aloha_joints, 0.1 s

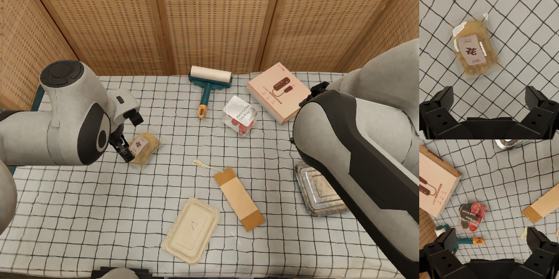R joints 4 -33 0 -155 15 137 53, 416 -195 299, 25 19 -95, -94 26 -20, 85. L joints 8 -17 -7 -158 -2 142 8, 387 263 174, 3 1 -100, -77 -63 -3, 85. Camera 117 2 839, 41 2 -91, 5 -100 0
[0.140, -0.304, -0.119, -2.757, -0.032, 2.484, 0.147, 1.00, 0.070, -0.569, -0.007, -2.701, 0.256, 2.386, 0.932, 1.00]

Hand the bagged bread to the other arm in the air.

[0.196, -0.023, -0.166, -2.694, -0.003, 2.668, -0.153, 1.00, 0.133, -0.446, 0.005, -2.676, 0.373, 2.548, 0.971, 1.00]
